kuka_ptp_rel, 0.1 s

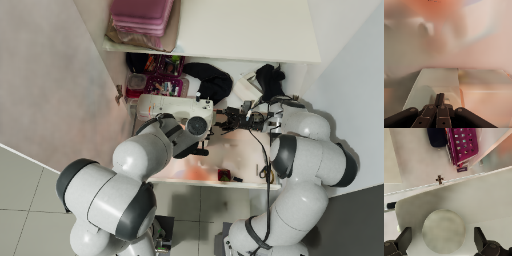R joints -14 29 4 -122 81 86 -50, 523 -43 205, 3 100 1, -21 2 -98, 90. L joints -52 -4 29 -152 25 162 135, 443 35 128, 27 0 -96, 1 100 0, 0. Camera 7 35 1168, 42 2 -91, 9 -100 2

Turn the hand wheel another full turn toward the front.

R: PTP_REL {A1 -0.10, A2 -0.03, A3 0.09, A4 -0.19, A5 0.28, A6 0.08, A7 5.62}
L: PTP_REL {A1 0.00, A2 0.11, A3 0.00, A4 -0.02, A5 0.00, A6 0.13, A7 -0.02}
L: GRIP(0.3)
